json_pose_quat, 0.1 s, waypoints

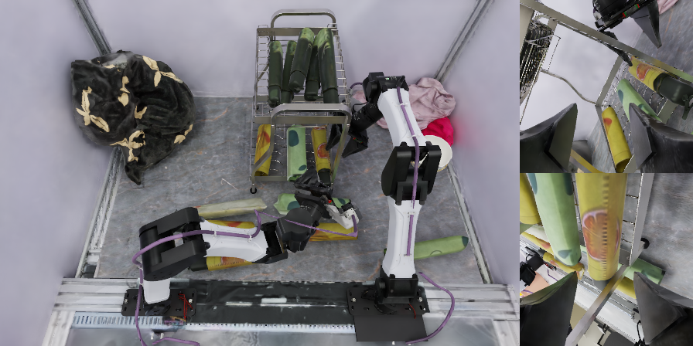R 418 -206 139, -1 55 -84, -6 -84 -54, 60. L 270 -122 222, 85 -52 3, -23 -43 -88, 54. Camera -158 12 962, 51 2 -86, 0 -100 -2
{"right": {"position": [0.418, -0.206, 0.139], "rotation": [0.284, -0.958, 0.026, 0.012], "gripper": 0.060}, "left": {"position": [0.270, -0.122, 0.222], "rotation": [0.185, -0.482, 0.503, -0.693], "gripper": 0.054}}

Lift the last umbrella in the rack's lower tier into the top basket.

{"right": {"position": [0.419, -0.206, 0.139], "rotation": [0.285, -0.958, 0.026, 0.012]}, "left": {"position": [0.276, -0.127, 0.195], "rotation": [0.204, -0.444, 0.544, -0.682], "gripper": 0.055}}
